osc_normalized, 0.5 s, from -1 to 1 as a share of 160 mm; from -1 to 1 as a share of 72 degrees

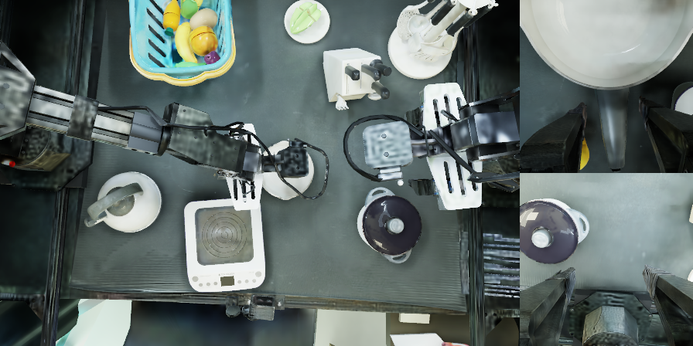R -41 -203 220, -4 8 -100, 99 12 -3, 57. L -51 50 26, -1 -9 -100, -99 -11 2, 46. Camera -119 21 706, 10 0 -99, 4 -100 0

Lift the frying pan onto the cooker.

[-0.450, -0.186, -0.244, 0.014, -0.011, 0.252, -0.63, 0.000, 0.000, 0.000, 0.000, 0.000, 0.000, -0.28]
